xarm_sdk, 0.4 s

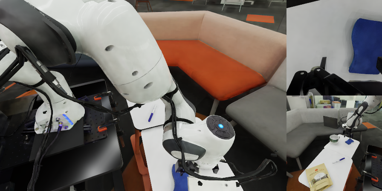R 445 -405 45, -2 1 -100, -92 38 2, 88. Camera 218 -551 699, 20 70 -69, 95 -32 -5
arm.set_servo_cartesian([444.8, -404.7, 45.3, 179.0, 0.0, -112.6])
arm.set_gripper_position(850)

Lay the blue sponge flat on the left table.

arm.set_servo_cartesian([414.2, -400.9, 50.4, 179.6, 0.1, -113.2])
